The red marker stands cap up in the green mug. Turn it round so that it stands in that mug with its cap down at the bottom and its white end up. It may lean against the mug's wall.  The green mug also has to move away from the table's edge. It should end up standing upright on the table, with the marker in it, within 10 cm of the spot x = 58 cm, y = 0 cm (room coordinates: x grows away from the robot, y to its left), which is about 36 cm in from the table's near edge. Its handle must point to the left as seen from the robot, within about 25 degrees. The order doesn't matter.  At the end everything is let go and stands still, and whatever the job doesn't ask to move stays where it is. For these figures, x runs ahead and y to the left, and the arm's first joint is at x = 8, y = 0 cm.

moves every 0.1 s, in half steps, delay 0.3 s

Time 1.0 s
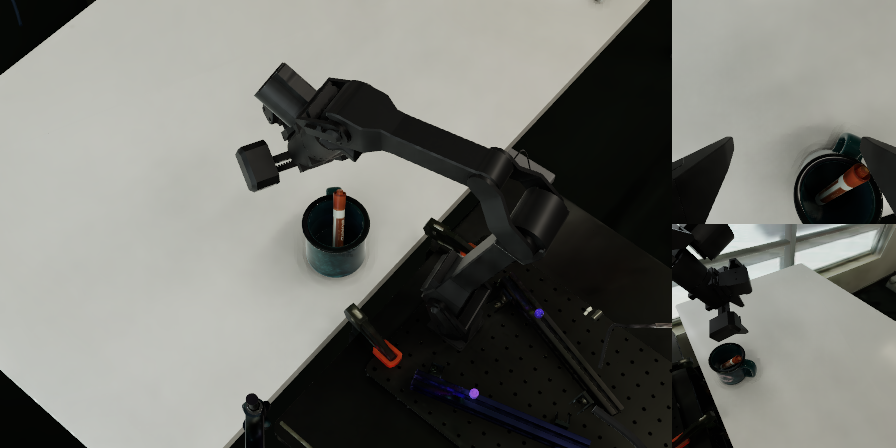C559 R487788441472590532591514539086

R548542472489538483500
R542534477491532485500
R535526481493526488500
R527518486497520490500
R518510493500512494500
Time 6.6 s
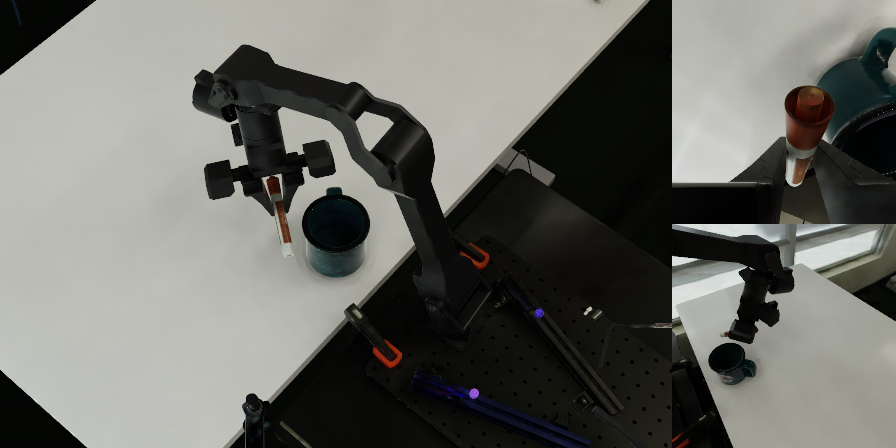C559 R475811431516591462596495528015

R466560448480482496500
R482536469488488497500
R491514489
hold
hold
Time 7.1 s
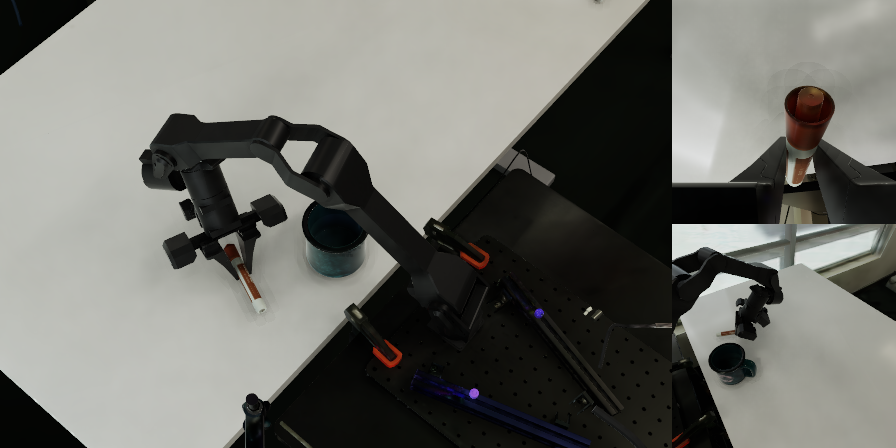C559 R465828417529581450588497547015

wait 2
R502504500
R502506500
R500506498
R498506500
R500506500
R500506498
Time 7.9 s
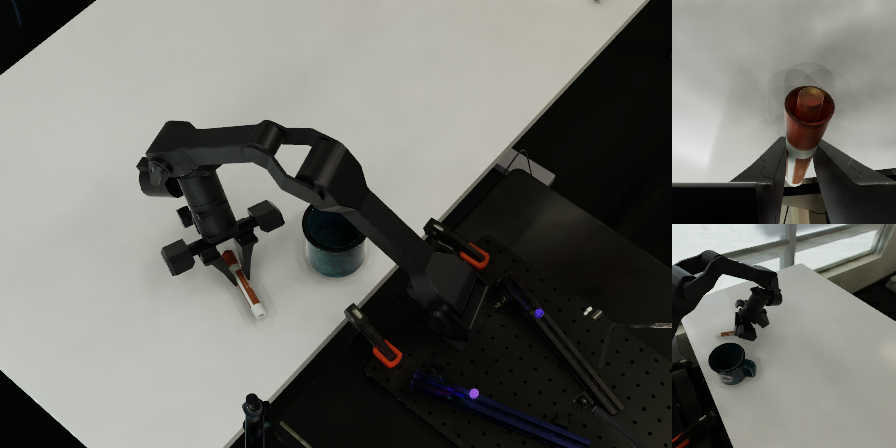C559 R465829417530581450588497547015

R500508498
R500506500
R500506500
R500506500
R500506500
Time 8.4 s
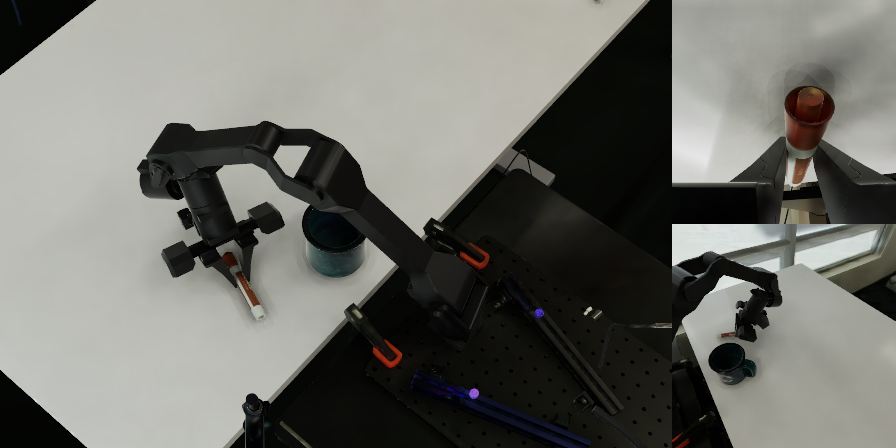C559 R465831417530581450588497547015

R500500500
hold
hold
hold
R500496500500500500516
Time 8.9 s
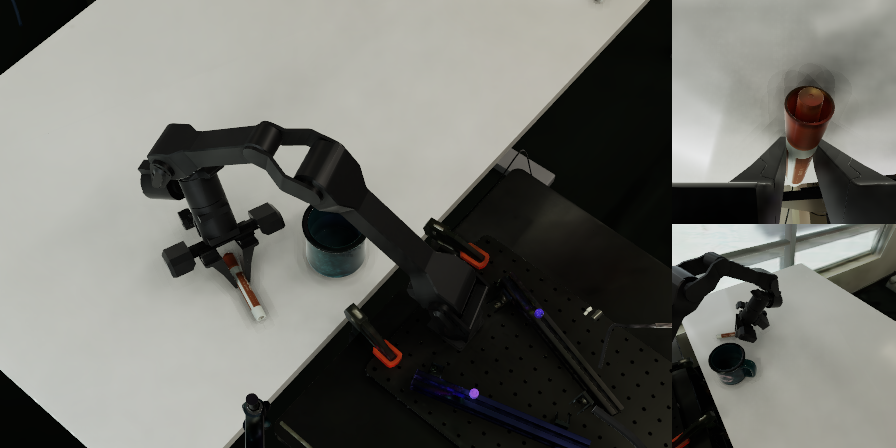C559 R465831417529581449588498547015

R500490502500500500516
R500490498511500507510
R500492496521500512500
R502498494529500516500
R504500496533502516500
R504502496533502518500
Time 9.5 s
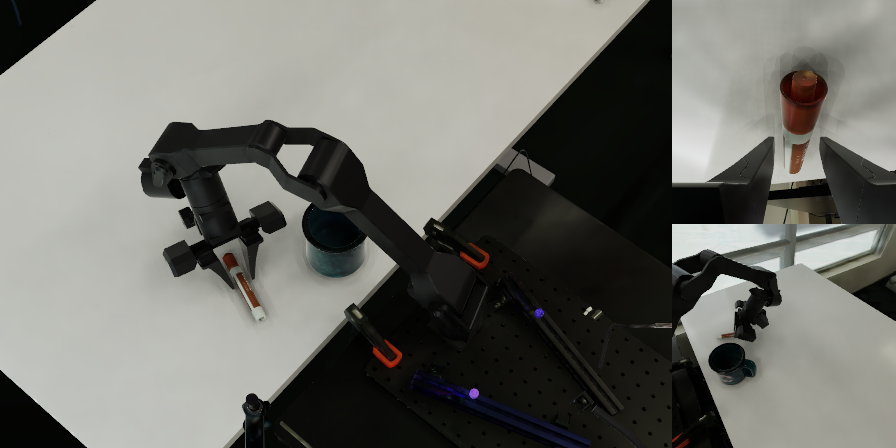C559 R465830417526585455588498547030

R502502496533500518500
R502504496535500517500
R502504496535500517500
R502504496535500517500
R502502496534500520500
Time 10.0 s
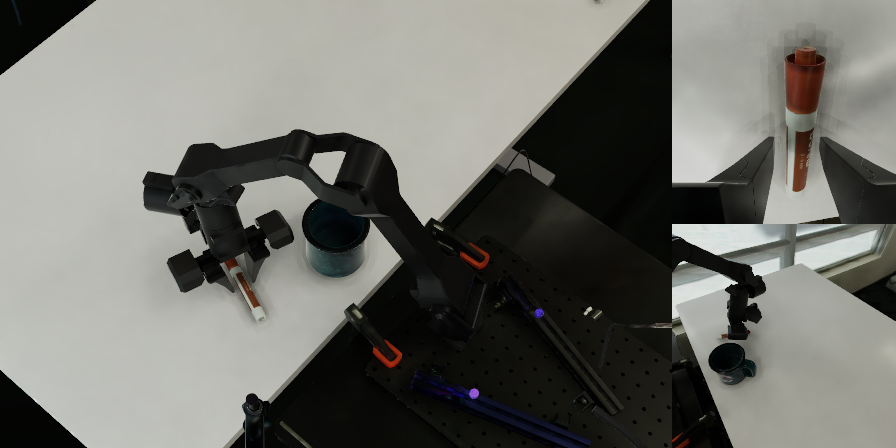C559 R466830416513598482588497547030

R502502496534500520500
R502502498533500518500
R502500498533500518500
R504502496533500518500
R502502496535500517500
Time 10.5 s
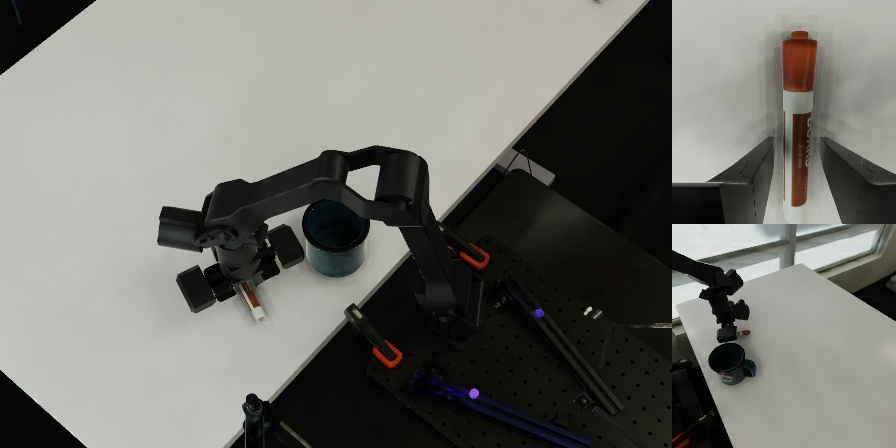C559 R466831415497599512588497547030

R504502496535502517500
R502500498521502512479
R502502498506500504479
R502502500498500500491
R502502500498500500495
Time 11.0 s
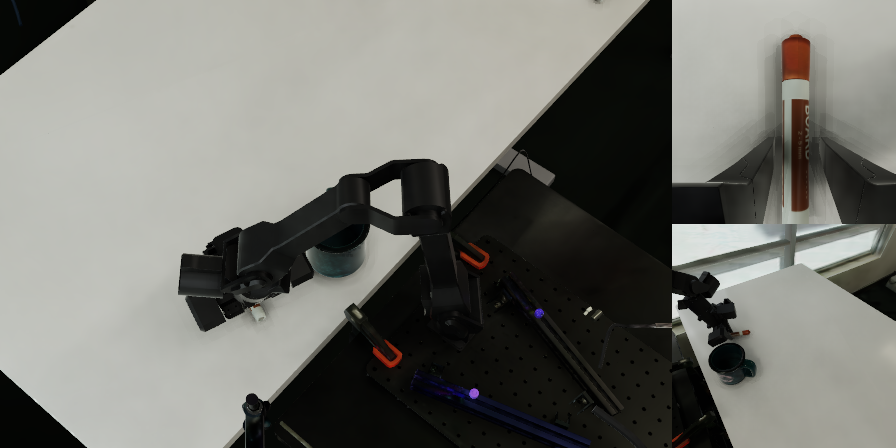C559 R466831414483590540588497547018

R502502500500500500495
R502502500500500498495
R508486501498502498505
R516472503496506498500
R526452504492512497500
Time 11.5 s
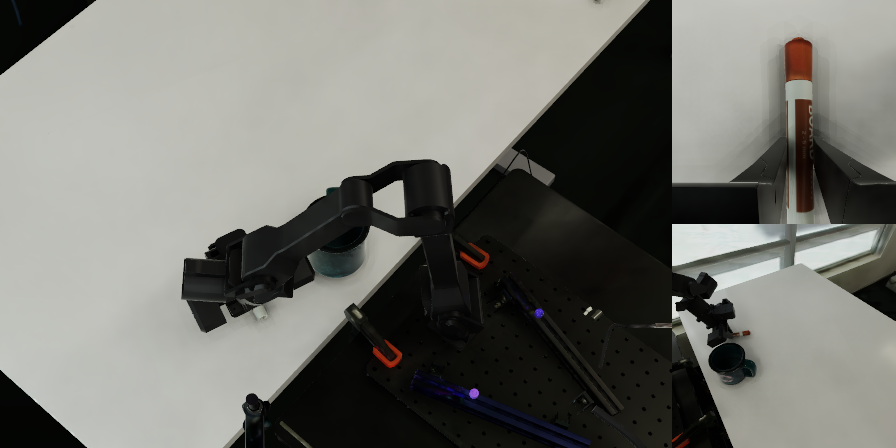C559 R467831415483590539588497547014

R536438505488518495500
R541428507484524495500
R543430507481528493500
R539434507480530496500
R539440507480530496500
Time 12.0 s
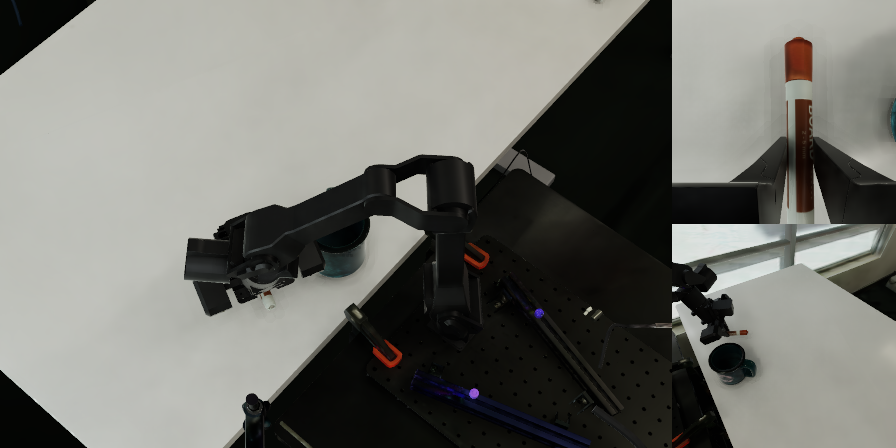C559 R474820415492594533593496536014

R534448505480530497500
R533450506480530497500
R533456506478528500500
R533456506478528500500
R530460504478530502500
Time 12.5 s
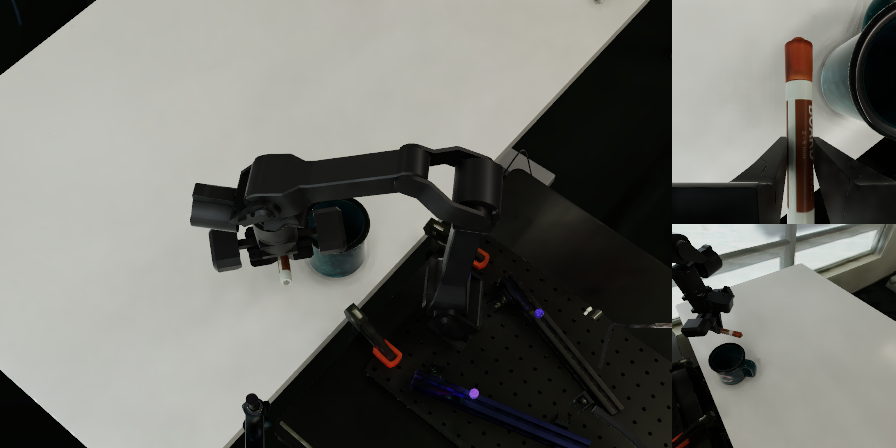C559 R483805417502599516599496511014

R530462504480530501500
R531466506478530504500
R531466506478528506500
R531468506480528505500
R530470504480528505500
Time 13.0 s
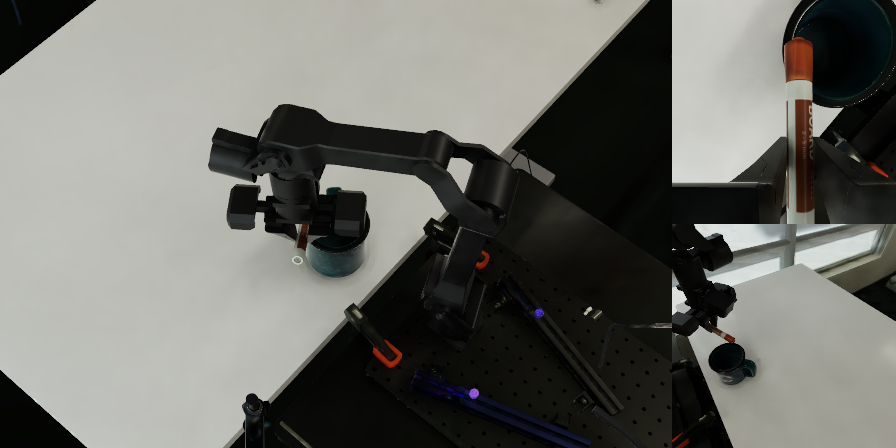C559 R491795418504600497599495485014

R518482503488518505500
R506492502496506502500
hold
hold
hold
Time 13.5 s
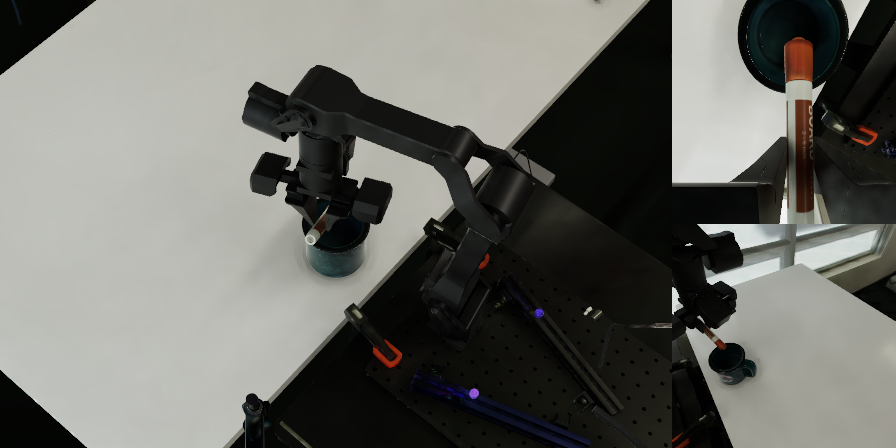C559 R496790419499599484595496468014

hold
R500510504
R503522508496500502500
R505528510492500503500
R505526512488500505500
R503524512486500505500
R503522514482500505500
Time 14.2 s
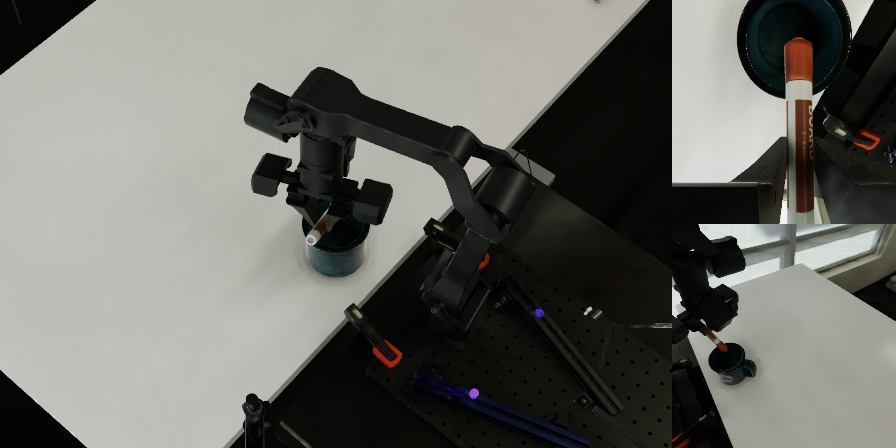C559 R497793420498598482595496468014

R505522514481500507500
R505522512481500507500
R505522514482500507500
R505522514482500505500
R505522514484500505500
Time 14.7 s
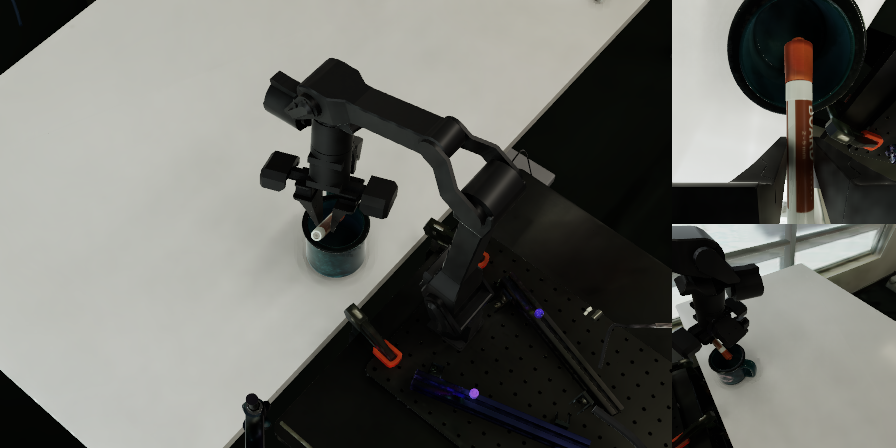C559 R498799424492594467594496467014

R503524512484500505500
R503526510488500505500
R503526508490500503500
R503526508
R503526508
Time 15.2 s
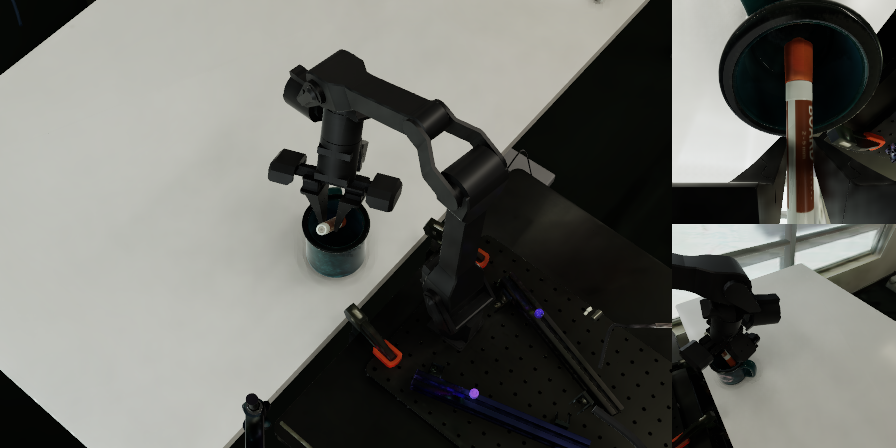C559 R499804427488588454595497468014

R502526506
R500524506
R500522504
R502518502
R502510502500500502517
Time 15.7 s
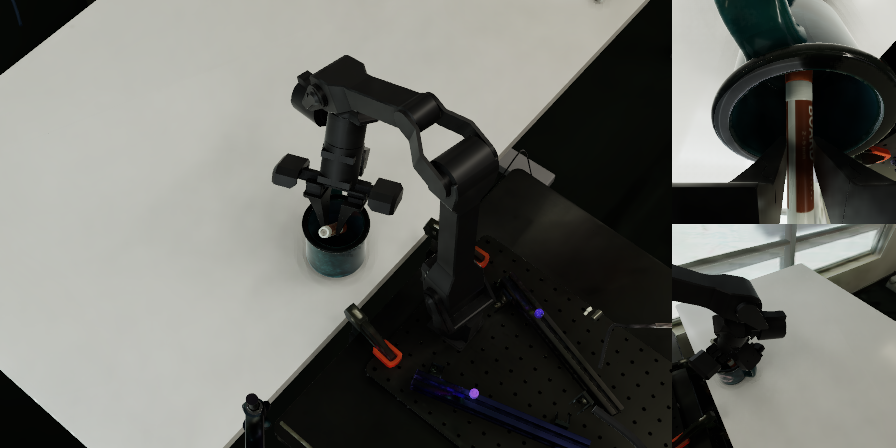C559 R499811428487587453595497468014

R500504500500500500517
R500500500500500500510
hold
hold
hold
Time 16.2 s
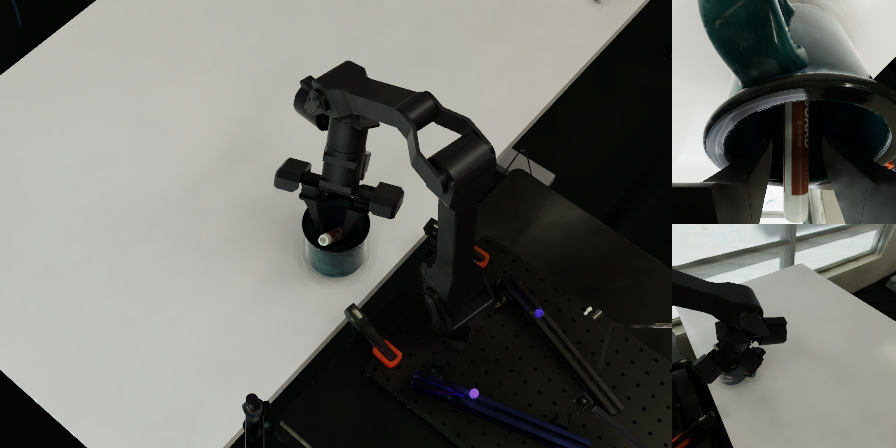C559 R500813428487587453595497468031

hold
R499486508502500500500
R497472514504498500500
R491472515518496495500
R487480511531494490500
R485484509537492487500
R483486511537492489500
